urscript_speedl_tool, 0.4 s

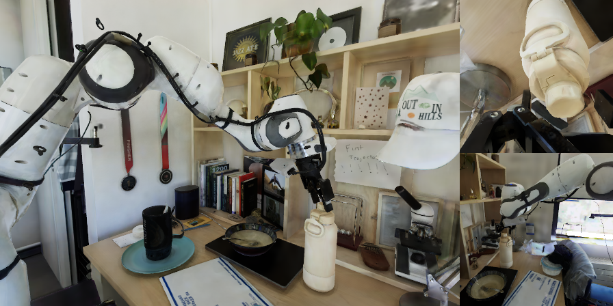R 284 239 657, 35 94 2, -11 2 99, 70. Camera 497, 0 12 99, 100 0 0

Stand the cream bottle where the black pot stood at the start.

speedl(in_tool([0.000, 0.000, 0.001, -0.01, 0.00, 0.00]), a=5)
rq_move(52)
